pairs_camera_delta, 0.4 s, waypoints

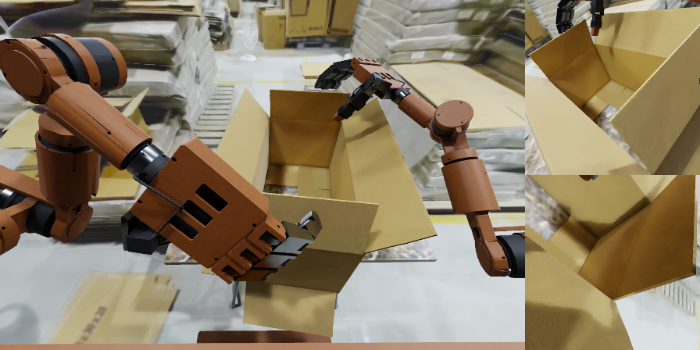R 252 -220 755, -40 72 56, -28 49 -83, 114, tips -129 -30 147, -227 -163 111, -203 -195 108, -175 -220 96. L -66 54 421, -9 -33 94, 99 -8 6, 121, tips -132 38 143, -216 178 107, -191 208 105, -161 233 93. Base. Head 0 45. Camera 737, -1 -71 -71

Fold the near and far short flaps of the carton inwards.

R: position x=-3 y=-2 z=+0 rotation rx=-0.5 ry=-0.3 rz=-0.3 thumb thumb_x=+0 thumb_y=+0 thumb_z=+0 index index_x=+0 index_y=+0 index_z=+0 middle middle_x=+1 middle_y=+0 middle_z=+1 ring ring_x=+0 ring_y=+0 ring_z=+0 | L: position x=+3 y=+3 z=-1 rotation rx=+0.1 ry=-0.2 rz=+0.5 thumb thumb_x=+0 thumb_y=+0 thumb_z=+0 index index_x=+1 index_y=+0 index_z=+0 middle middle_x=+0 middle_y=+0 middle_z=+0 ring ring_x=+0 ring_y=+0 ring_z=+0 | head pan=+0.0 tilt=-0.2
